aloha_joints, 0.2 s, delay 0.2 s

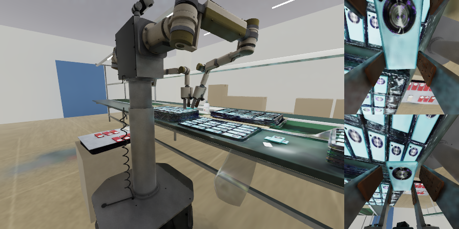R joints -11 75 -84 -87 -71 -40, 461 -34 155, -10 33 -94, -96 -29 0, 66. L joints 12 87 -82 -79 88 -4, 440 34 144, -1 -1 -100, -97 -25 1, 55. Camera -371 -762 283, 62 76 -18, 78 -63 0
[0.204, 1.520, -1.436, -1.378, 1.533, -0.074, 0.65, -0.184, 1.309, -1.472, -1.523, -1.233, -0.690, 0.79]

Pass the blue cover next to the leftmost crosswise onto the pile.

[0.204, 1.520, -1.436, -1.378, 1.533, -0.074, 0.52, -0.192, 1.310, -1.472, -1.526, -1.232, -0.693, 0.75]
